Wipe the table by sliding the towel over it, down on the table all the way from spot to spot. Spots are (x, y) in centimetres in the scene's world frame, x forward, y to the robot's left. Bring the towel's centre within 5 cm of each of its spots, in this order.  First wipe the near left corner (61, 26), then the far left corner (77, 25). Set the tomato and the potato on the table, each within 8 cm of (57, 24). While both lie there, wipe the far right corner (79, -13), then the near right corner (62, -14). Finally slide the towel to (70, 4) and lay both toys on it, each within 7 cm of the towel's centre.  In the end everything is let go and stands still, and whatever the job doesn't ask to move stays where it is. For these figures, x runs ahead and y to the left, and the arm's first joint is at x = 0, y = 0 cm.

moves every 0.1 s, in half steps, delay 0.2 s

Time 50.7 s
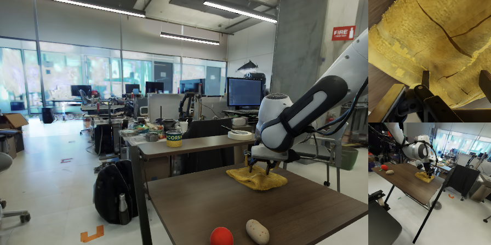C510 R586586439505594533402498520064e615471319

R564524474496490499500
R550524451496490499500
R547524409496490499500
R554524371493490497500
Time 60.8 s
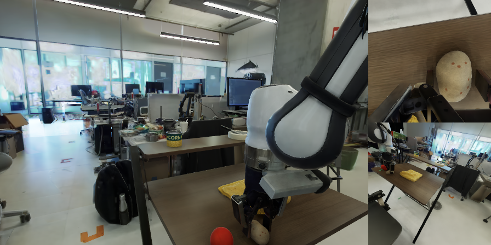C510 R546585351500600499405500470046e598433297

R502502501500500500465
R502500501500500500469
R502500501500500500469
R501500498500502500469
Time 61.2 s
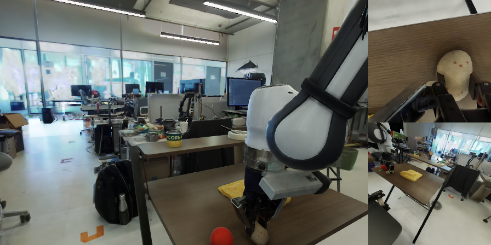C510 R546586351500600499405500470032e597433297

hold
hold
hold
hold
hold
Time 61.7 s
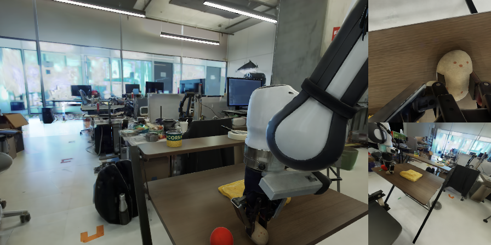C510 R546586351500600499404500471031e598432297

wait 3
R501486498
R501472498
R502438501
R503404503500498500490
R512382524498496499490
R522372541496492499490
R537392584494490498490
R547416618494486498490
